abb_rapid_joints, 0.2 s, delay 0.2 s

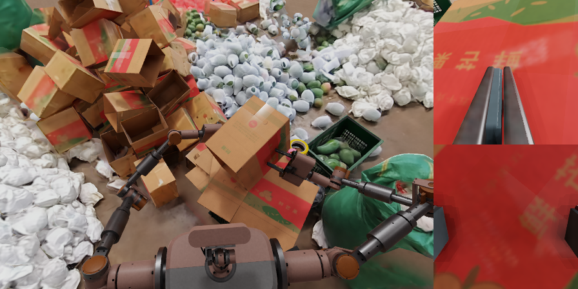R joints 18 28 -47 -106 61 -49 -34, 442 -268 991, 43 88 22, 37 -39 84, 70. L joints -148 -92 139 -73 -87 45 -33, 610 -109 970, 13 -97 -19, -24 -22 95, 0. Camera -119 12 1940, 56 -3 -83, -6 -100 -1
T_ROB_R: MoveAbsJ [17.9,28.0,-46.8,-106.0,60.8,-49.1,-34.5], vmax, fine, tool0;
T_ROB_R: g_MoveTo 70.2;
T_ROB_L: MoveAbsJ [-147.8,-92.2,139.0,-72.8,-87.3,44.8,-33.2], vmax, fine, tool0;
T_ROB_L: g_MoveTo 0.0;

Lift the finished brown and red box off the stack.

T_ROB_R: MoveAbsJ [11.1,30.8,-43.7,-105.5,67.6,-50.4,-35.7], vmax, fine, tool0;
T_ROB_R: g_MoveTo 69.9;
T_ROB_L: MoveAbsJ [-147.6,-92.5,137.5,-70.0,-90.3,46.4,-36.4], vmax, fine, tool0;
